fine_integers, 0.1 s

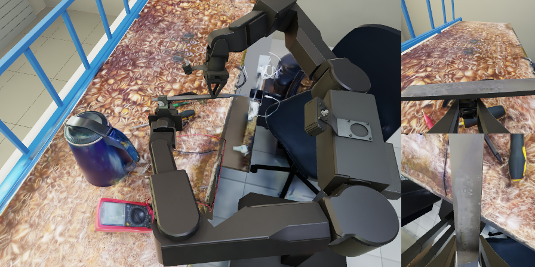R 369 -187 166, 1 34 -94, 36 -88 -31, 24. L 509 -125 143, 21 -96 -16, -98 -21 1, 18. Camera 269 452 833, 13 -57 -81, -98 -21 -1
36866,-18730,16583,-27553,-5087,-958,2399,50853,-12504,14329,14983,-12059,12636,1796

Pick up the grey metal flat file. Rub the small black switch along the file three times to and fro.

36866,-18730,16583,-27553,-5087,-958,0,50827,-12709,14791,14832,-12027,12685,0
